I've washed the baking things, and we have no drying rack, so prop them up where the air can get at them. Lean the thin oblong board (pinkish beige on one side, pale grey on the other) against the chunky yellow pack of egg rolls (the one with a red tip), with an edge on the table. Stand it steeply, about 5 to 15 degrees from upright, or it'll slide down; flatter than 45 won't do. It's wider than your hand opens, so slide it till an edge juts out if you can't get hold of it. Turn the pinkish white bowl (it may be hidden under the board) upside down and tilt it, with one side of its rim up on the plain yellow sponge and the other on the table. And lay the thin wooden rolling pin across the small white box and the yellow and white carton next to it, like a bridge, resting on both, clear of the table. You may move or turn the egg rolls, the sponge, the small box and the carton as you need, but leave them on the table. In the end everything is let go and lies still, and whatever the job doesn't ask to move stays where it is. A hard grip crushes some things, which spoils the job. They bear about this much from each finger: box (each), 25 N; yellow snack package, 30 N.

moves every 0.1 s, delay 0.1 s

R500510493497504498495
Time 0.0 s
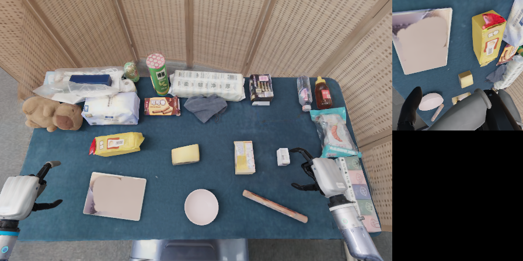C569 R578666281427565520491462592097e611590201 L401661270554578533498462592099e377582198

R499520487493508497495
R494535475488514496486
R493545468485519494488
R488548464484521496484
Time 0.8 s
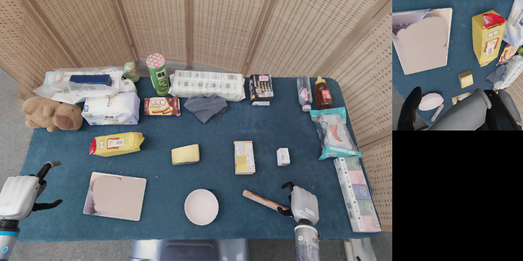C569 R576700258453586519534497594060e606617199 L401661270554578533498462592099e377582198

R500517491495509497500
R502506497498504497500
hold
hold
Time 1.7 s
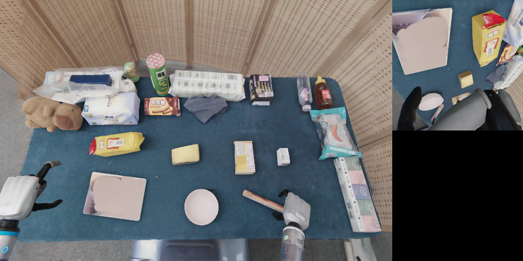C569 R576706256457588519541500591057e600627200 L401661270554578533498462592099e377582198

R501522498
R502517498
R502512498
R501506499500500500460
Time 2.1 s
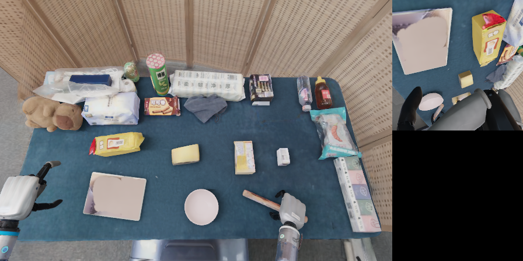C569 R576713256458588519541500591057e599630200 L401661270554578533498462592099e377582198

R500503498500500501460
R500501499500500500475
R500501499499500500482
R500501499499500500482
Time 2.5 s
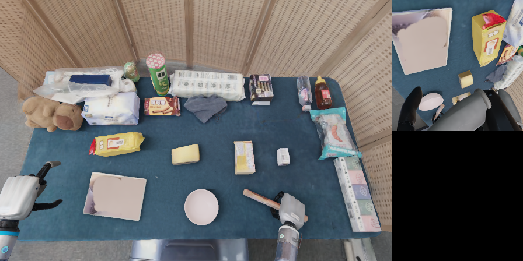C569 R576713256457588519541500591023e598630200 L401661270554578533498462592099e377582198

R500501499500500500482
hold
hold
hold
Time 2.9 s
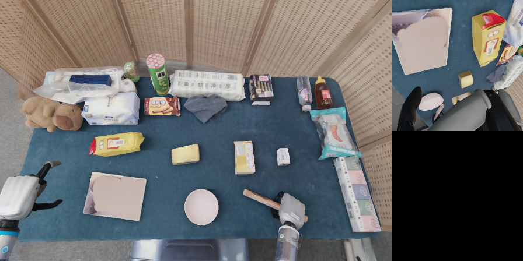C569 R576713256457588519541500591023e599629200 L401661270554578533498462592099e377582198

hold
R500491503
R499481506500499500490
R498467518501496500490
R496461525501494501490
R493469541502490501490
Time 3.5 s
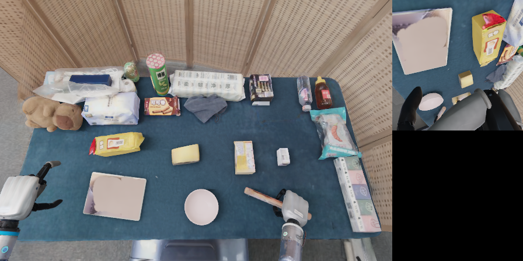C569 R577703260457589516537501593023e602623205 L401661270554578533498462592099e377582198

R490483551501487501490
R490493561501484500490
R492497566502483500490
R493499564502483500490
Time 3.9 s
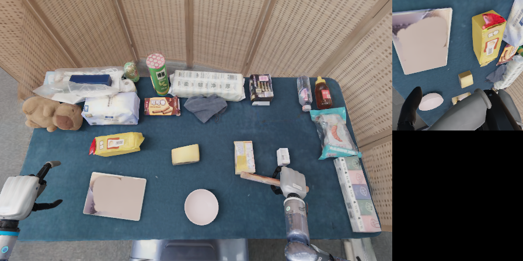C569 R573700283453588507517501599023e603612216 L401661270554578533498462592099e377582198

R495501560501484499490
R497501544501489499490
R500499530501493499490
R501499514500497500490
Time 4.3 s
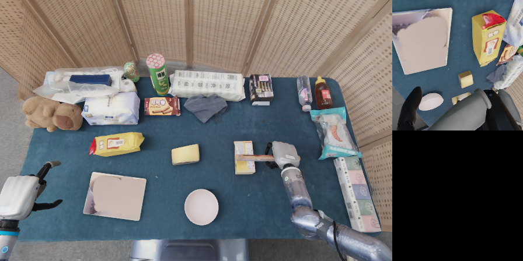C569 R571701300453588499500501600023e600607223 L401661270554578533498462592099e377582198

R500497506
R500498502
R500498502
R500498502
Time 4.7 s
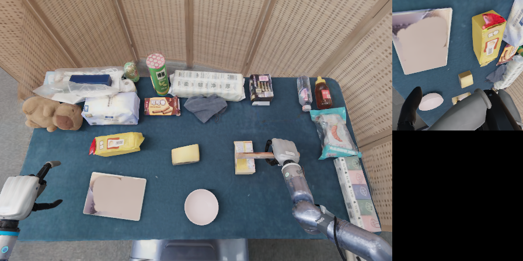C569 R571701302453588499499501600023e599607224 L401661270554578533498462592099e377582198

R500498502
R500498502
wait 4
R500504501
R500509501
R500510500
R501509499500499500490
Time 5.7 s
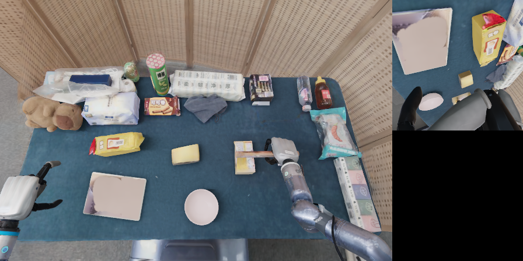C569 R571702303453588499499500600023e599608224 L401661270554578533498462592099e377582198

R502505499
R501504498
R501502499
R500502498
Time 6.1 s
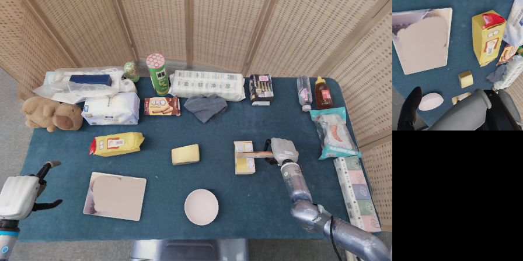C569 R572703303453588500498500600023e599609224 L401661270554578533498462592099e377582198

R499502498
R500502498
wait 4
R500500500499500500531
R500500500499500500531
R499500500500500500521
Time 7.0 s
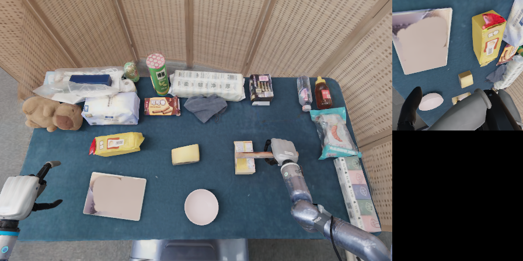C569 R571704302453588499499501600040e599609224 L401661270554578533498462592099e377582198

R500500500500500500505
hold
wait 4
R500491500
R500482500
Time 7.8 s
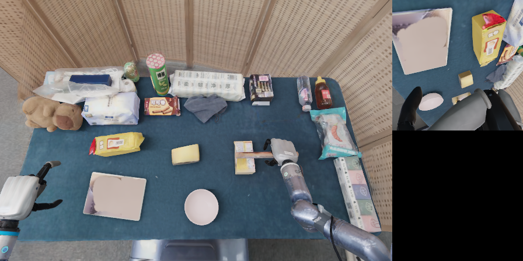C569 R572703302452588499499501600042e599607224 L401661270554578533498462592099e377582198

R490475497501497499500
R481473492500495498500
R462485482499490496500
R449497475499485495500
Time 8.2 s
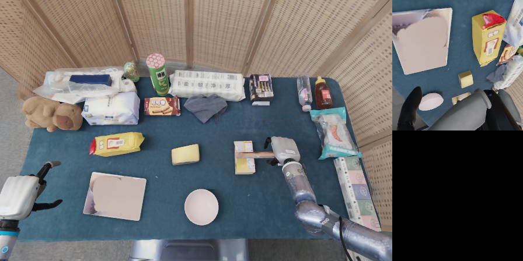C569 R566694300457590496492501600043e599601227 L401661270554578533498462592099e377582198

R441504469498484495500
R444504471499485494500
R443504471499485494500
R444504471499484494500
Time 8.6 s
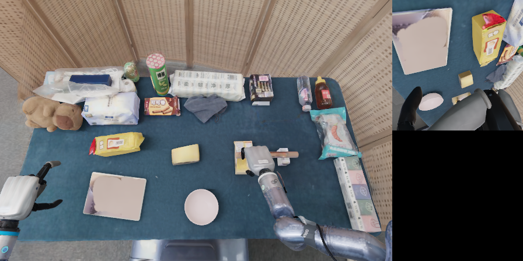C569 R542696288468594485470505595043e592604234 L401661270554578533498462592099e377582198

R445502471499484494500
R445503471499485494500
R444503472499485494500
R445503472499485493500
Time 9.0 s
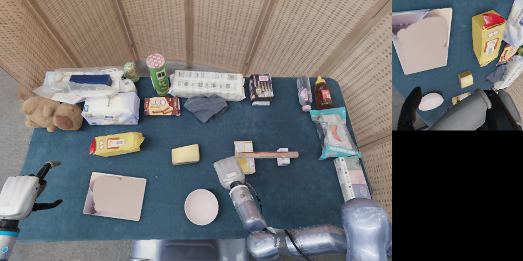C569 R520697276482596477450511586043e578609243 L401661270554578533498462592099e377582198

R447501474499485494500
R449500476500486495500
R463500484500490497500
R476500491500494498500
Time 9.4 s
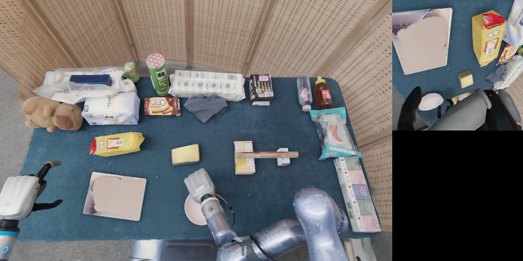C569 R500698266494596473435517574043e562612248 L401661270554578533498462592099e377582198

R490499498
R495499499
hold
hold
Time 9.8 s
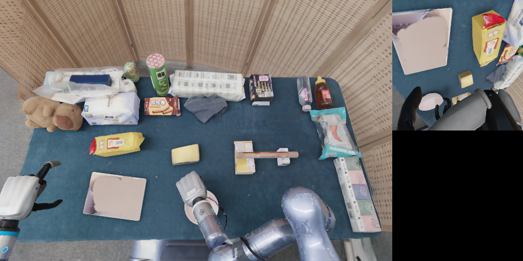C569 R498698265496596473434517573043e558613249 L401661270554578533498462592099e377582198

hold
R500508501
R500516501
R501524499
R501525499
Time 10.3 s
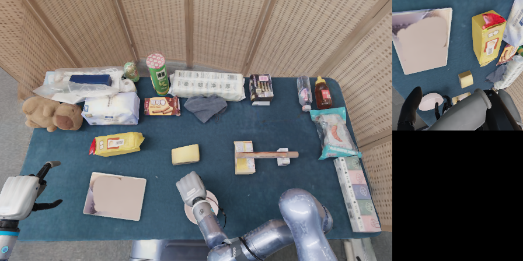C569 R498703266495596474434517573043e557616248 L401661270554578533498462592099e377582198

R502520499
R502513500
R500506500500500500460
R500502499500500500460
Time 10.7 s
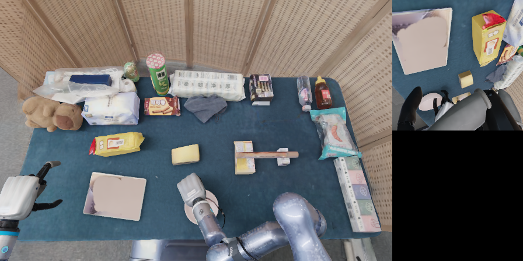C569 R498709266496596474434517573022e557620246 L401661270554578533498462592099e377582198

R500500500500500500483
hold
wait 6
R500494502499501503500
R501487505498502506500
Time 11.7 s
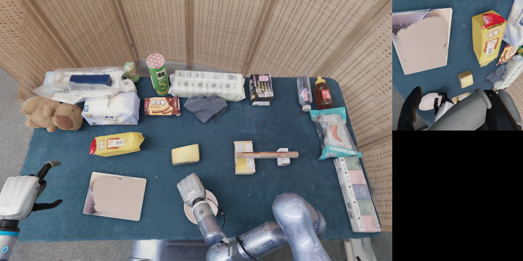C569 R498709266494596473434517573003e559618246 L401661270554578533498462592099e377582199

R502477510496504510500 L511502503498500496500
R502470512495505513500 L522503505495500493500
R503471516494506518500 L541505509492501487495
R502477517492507522500 L553507512490502484495
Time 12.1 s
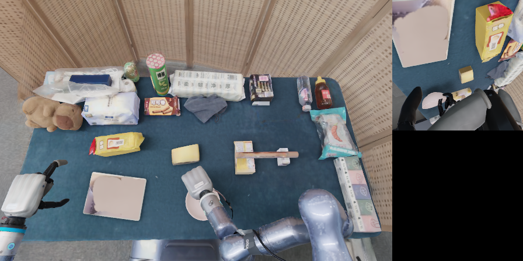C569 R499698271474591469437508577003e571612245 L409662272561574528494469595099e378582202

R506483519491509523500 L560508514488502482500
R506484521491509525500 L560509514488501481500
R508485523491509525500 L560509513488501481500
R509486524491510524500 L560509512488502481500
